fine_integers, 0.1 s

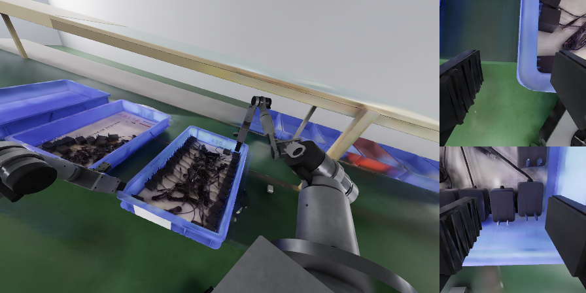R 598 -704 106, 0 1 -100, 49 -87 0, 53. L 646 -60 135, 28 -45 -84, -84 -55 2, 59. Base. Head -44 41. Camera 200 -35 622, 51 -63 -58, -66 -72 21
59839,-70441,10623,-30325,-7998,-93,5320,64648,-6019,13516,24472,-13114,6980,5893,0,0,0,-7629,7192

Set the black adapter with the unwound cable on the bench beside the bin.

60125,-71769,10645,-30223,-8392,-92,5159,65276,-8304,13721,23957,-13512,7293,5773,-18,7,1,-7629,7200
